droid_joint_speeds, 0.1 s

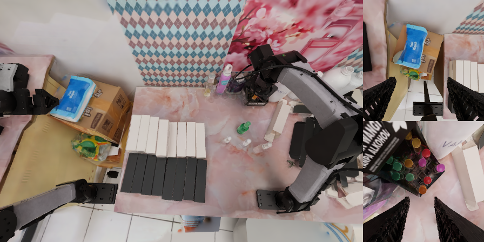R joints 17 122 110 -70 18 64, 438 -317 120, 22 -25 -94, -75 -66 0, 45. L joints 13 76 99 -84 6 10, 274 445 314, 49 1 -87, 1 -100 0, 94. Camera 67 -3 705, 36 3 -93, 3 -100 -2

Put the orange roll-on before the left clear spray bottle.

[-0.04, 0.09, -0.03, 0.13, 0.00, -0.05, 0.68, 0.00, 0.00, 0.00, 0.00, 0.00, 0.00, 0.00]
